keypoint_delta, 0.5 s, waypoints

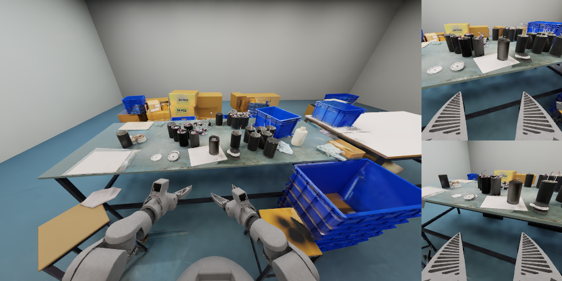R 64 602 408, -37 42 83, 91 0 41, 119. L -170 549 404, 17 50 85, 98 0 -20, 119. Base. Camera 733, 0 55 84, 100 1 0

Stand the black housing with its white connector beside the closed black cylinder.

L500500500495500501504500499 B525500500
